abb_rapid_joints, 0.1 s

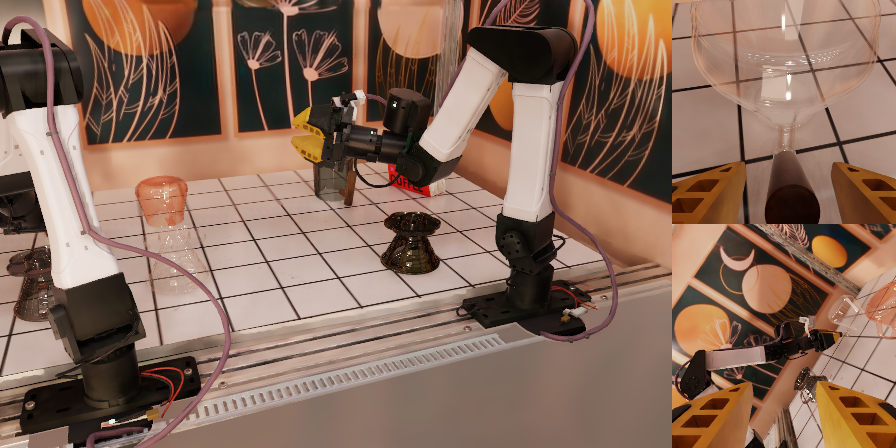R joints 29 93 29 74 -38 65, 308 -30 226, 41 90 15, 53 -10 -84, 41. L joints 20 108 56 9 24 21, 461 400 55, 77 -16 -62, -20 -98 0, 53. Camera -615 256 467, 86 -33 -39, -36 -93 1
T_ROB_R: MoveAbsJ [28.7,92.6,29.4,74.5,-38.0,65.0], vmax, fine, tool0;
T_ROB_R: g_MoveTo 41.2;
T_ROB_L: MoveAbsJ [20.3,107.7,55.9,9.4,24.4,20.6], vmax, fine, tool0;
T_ROB_L: g_MoveTo 53.4;

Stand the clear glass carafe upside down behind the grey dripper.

T_ROB_R: g_MoveTo 41.9;
T_ROB_L: MoveAbsJ [23.1,96.5,54.7,-1.3,26.2,22.8], vmax, fine, tool0;
T_ROB_L: g_MoveTo 54.0;
